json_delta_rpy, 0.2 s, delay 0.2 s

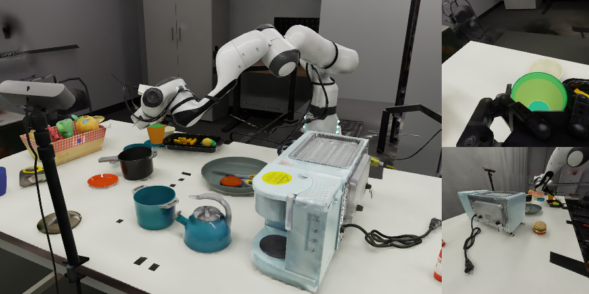R 401 -608 92, -69 -50 -53, -48 86 -18, 80. Camera 1616 296 555, -84 -41 -36, -44 90 0

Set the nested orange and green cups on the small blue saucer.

{"arm": {"position": {"x": -0.5, "y": 0.1, "z": 0.0}, "rotation": {"roll": -0.1, "pitch": -0.1, "yaw": 0.1}, "grip": 0.45}}
